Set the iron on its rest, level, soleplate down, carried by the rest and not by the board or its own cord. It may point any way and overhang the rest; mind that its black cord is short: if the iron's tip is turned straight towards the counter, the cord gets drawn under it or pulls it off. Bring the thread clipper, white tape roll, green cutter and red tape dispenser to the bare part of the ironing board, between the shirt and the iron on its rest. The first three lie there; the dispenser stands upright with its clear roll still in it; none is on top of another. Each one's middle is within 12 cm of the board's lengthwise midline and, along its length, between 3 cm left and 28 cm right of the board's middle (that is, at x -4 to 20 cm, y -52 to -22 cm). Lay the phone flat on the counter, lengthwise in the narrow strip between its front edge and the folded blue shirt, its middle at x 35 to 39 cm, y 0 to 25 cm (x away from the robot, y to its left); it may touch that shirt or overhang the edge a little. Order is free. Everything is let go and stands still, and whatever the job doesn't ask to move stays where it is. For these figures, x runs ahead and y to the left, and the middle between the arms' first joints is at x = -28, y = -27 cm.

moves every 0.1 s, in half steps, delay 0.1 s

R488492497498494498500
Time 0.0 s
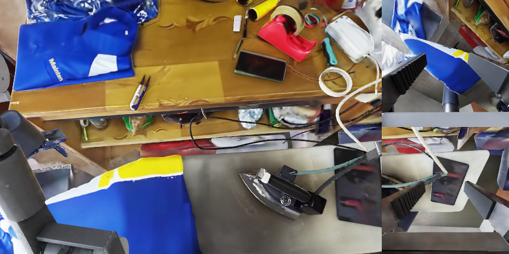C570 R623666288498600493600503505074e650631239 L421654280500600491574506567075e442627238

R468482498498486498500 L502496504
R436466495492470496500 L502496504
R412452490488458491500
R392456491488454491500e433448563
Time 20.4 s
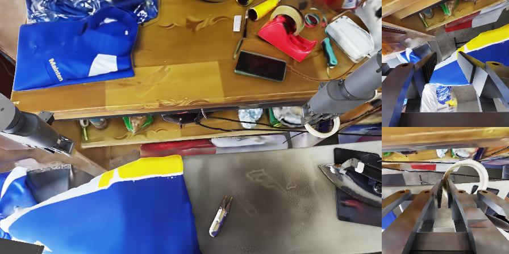C570 R572663306500600507600500502008e627618255 L423660290500600499598499480041e402627235

R437548401
R456576418
R471600438
R490602453
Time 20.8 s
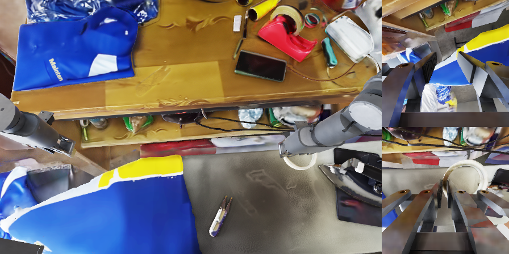C570 R562678290500600507600500503009e624629246 L423660290500600499598499480041e402627235

R500592464
R503570476
R503550484
R502534494
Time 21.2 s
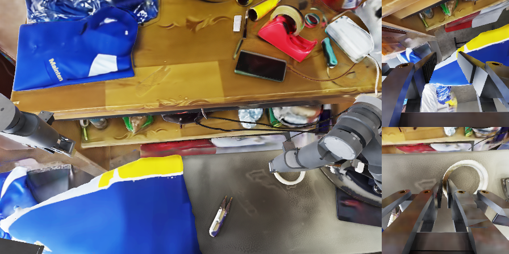C570 R562694285499600507600500503009e626636239 L423660290500600499598499480041e402627235

R502528496
R502514498500500500522
R500504498500500500522
R500500500500500500519
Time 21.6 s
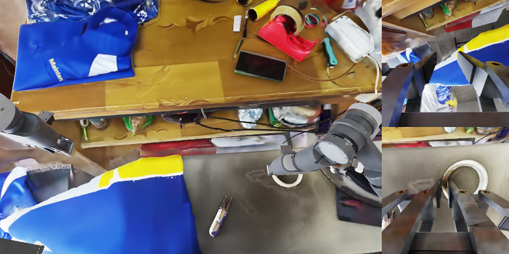C570 R562697284500600507600500503025e626637237 L423660290500600499598499480041e402627235

R500500500500500500505
hold
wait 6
R496480502
R494458506
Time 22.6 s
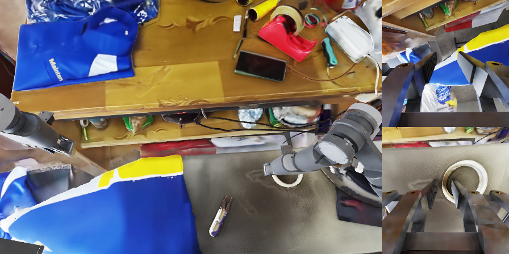C570 R563696284501600506600499503029e626636239 L423660290500600499598499480041e402627235

R493424518
R499396526
R509394555508490502500
R520400581516480503500
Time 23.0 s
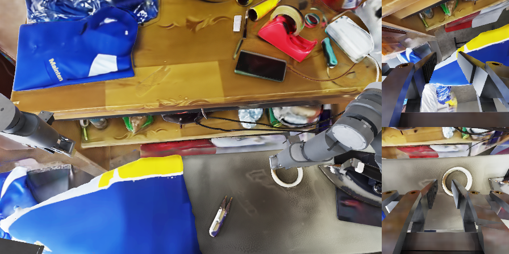C570 R563675292499600509600500509029e626628247 L423660290500600499598499480041e402627235

R531416600520476503500
R537430610520474505500
R540440612520474505500
R540446614522474503500
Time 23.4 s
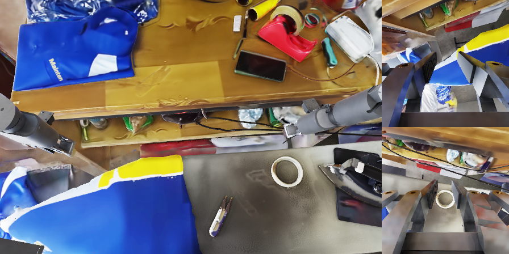C570 R570661315491597523595501531029e634619254 L423660290500600499598499480041e402627235

R540456616524474507540
R538462620523472513540
R544480618521472513533
R542492618521472515515
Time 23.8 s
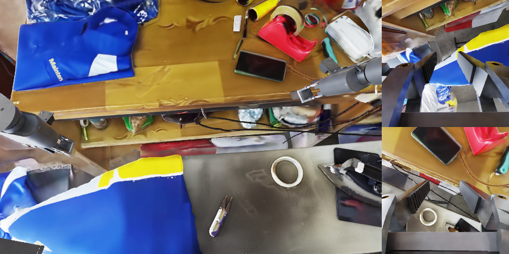C570 R575654337477591535586502551069e642614256 L423660290500600499598499480041e402627235

R542494618521472517506
R542492620521474517500
R533494600517480513500
R520494579511484513500
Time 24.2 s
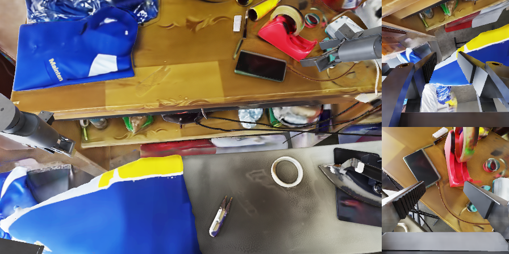C570 R583653364457580542571501570073e647611256 L423660290500600499598499480041e402627235

R511496553508488508500
R506496532506494506500
R503498514
hold
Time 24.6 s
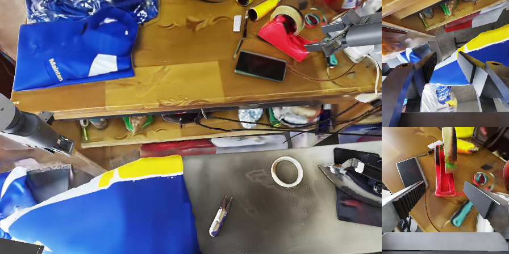C570 R585653370453577542568501574073e645609258 L423660290500600499598499480041e402627235

hold
hold
R492510508
R485522513500498500500
R475530517498496500500
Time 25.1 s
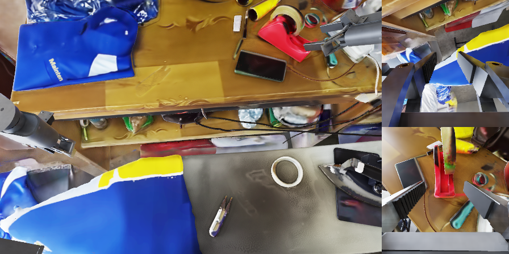C570 R583655371452577542567501574073e643608259 L423660290500600499598499480041e402627235

R471536523
R469532520
R473530515
R475530515
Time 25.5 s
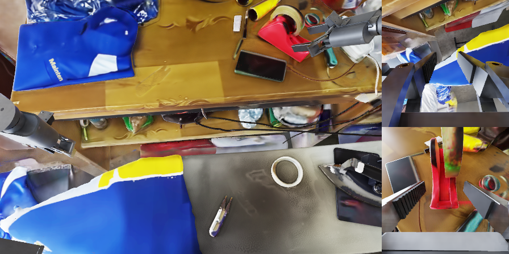C570 R578662376451577541566502575073e636606262 L423660290500600499598499480041e402627235

R475530515
R479524511
R484518509
R492508506500498500460
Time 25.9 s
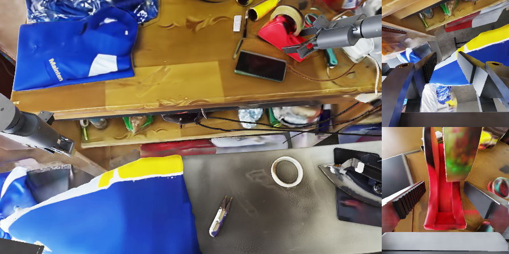C570 R574668378451577541566502575073e631604263 L423660290500600499598499480041e402627235

R496500502500498500460
R498498500500500500460
R500498500500500500460
R500500500500500500460
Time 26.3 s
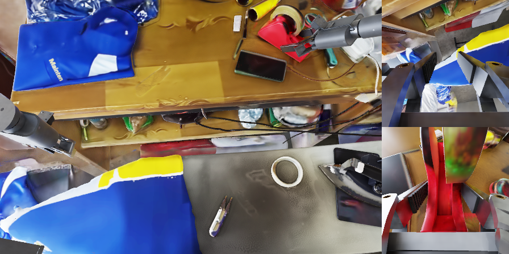C570 R574668379451577541566501575058e630603264 L423660290500600499598499480041e402627235

R500500500500500500460
R504488494
R507478488
R507462488
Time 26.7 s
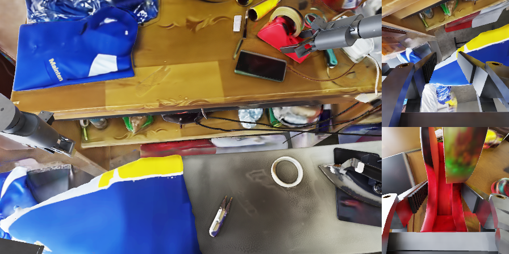C570 R574666377451578540565502576058e631604263 L423660290500600499598499480041e402627235

R505444488
R504452494
R504466498
R502482500
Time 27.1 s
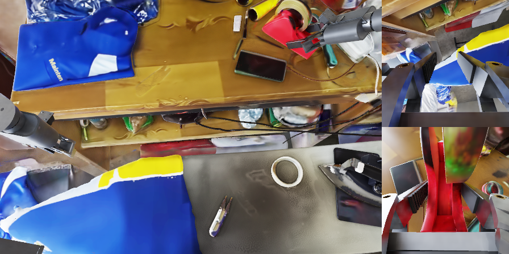C570 R575658375452578540565502576058e635604263 L423660290500600499598499480041e402627235

R500494502
hold
hold
R493500484500496500490
R486502467500492500490
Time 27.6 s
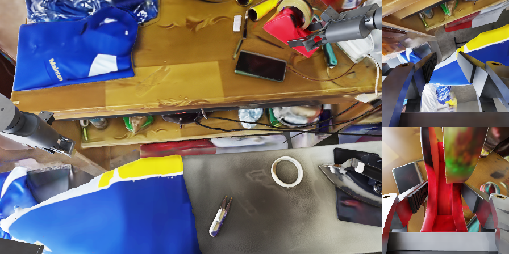C570 R574656374451578540564501577058e636605262 L423660290500600499598499480041e402627235

R473508439500486500490
R464510412500478500490
R459512400500474500490
R459512398500474500490
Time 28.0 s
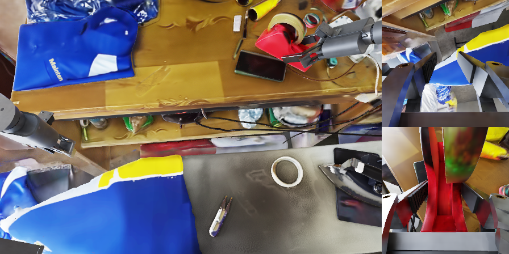C570 R565657354444577530550502586058e641614256 L423660290500600499598499480041e402627235

R457514396500474498490
R457512396502474498490
R457510394500474500490
R457510394500474500490
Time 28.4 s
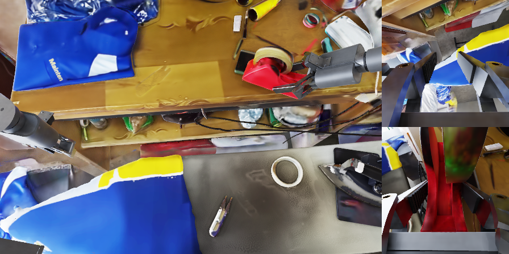C570 R555659332440577519532502595058e644621250 L423660290500600499598499480041e402627235

R455510396500474500490e499534472
R455510394500474500490e493532474
R449510393500474502490
R449510393500472500490
